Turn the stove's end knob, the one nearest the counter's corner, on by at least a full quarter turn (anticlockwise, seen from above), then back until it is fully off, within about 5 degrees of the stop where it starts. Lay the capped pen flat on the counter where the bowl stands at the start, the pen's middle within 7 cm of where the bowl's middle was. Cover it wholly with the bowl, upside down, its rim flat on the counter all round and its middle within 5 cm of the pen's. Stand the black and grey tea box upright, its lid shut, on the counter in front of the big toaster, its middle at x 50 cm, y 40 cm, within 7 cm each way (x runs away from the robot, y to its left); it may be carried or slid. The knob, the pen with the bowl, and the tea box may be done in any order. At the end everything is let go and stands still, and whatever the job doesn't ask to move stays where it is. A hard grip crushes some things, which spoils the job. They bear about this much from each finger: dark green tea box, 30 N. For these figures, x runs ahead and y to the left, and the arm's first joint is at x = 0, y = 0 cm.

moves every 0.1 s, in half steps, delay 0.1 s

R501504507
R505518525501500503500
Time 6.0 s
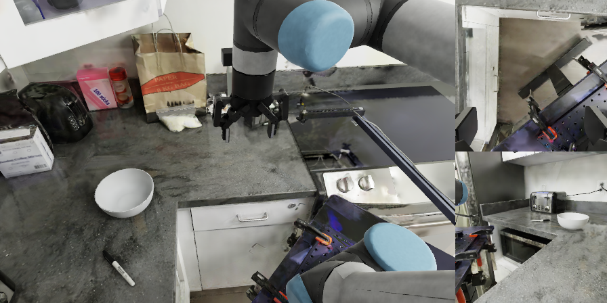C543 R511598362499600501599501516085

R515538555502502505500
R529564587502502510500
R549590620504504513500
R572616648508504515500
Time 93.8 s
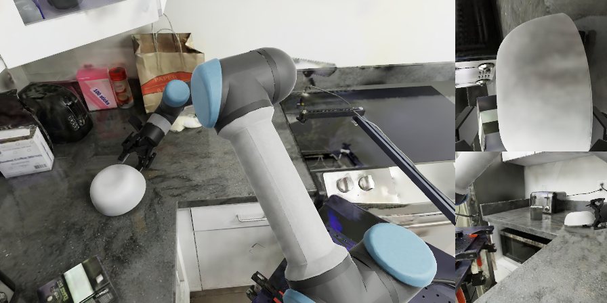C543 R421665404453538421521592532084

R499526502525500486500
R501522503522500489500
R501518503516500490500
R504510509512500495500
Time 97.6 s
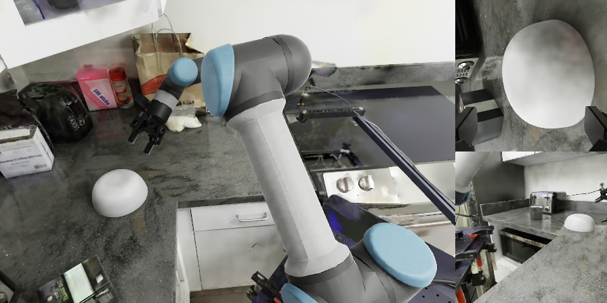C543 R429655418456553428528585546085

hold
hold
hold
hold
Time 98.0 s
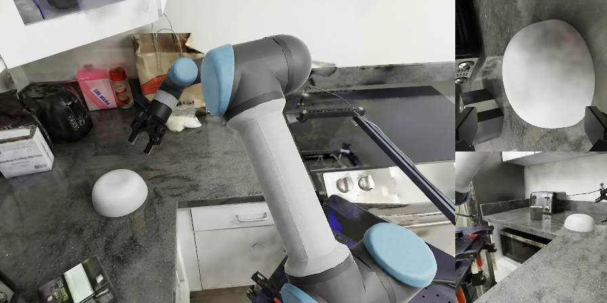C543 R429655418456553428528585545085

hold
hold
hold
hold
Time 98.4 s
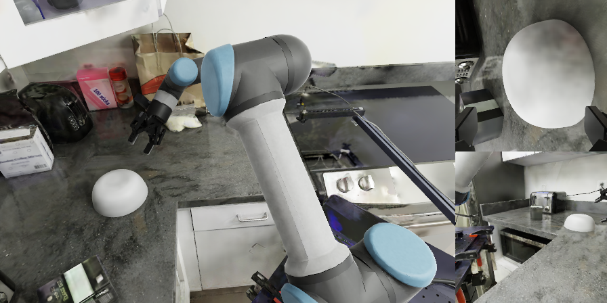C543 R429655418456553428528585545085

done
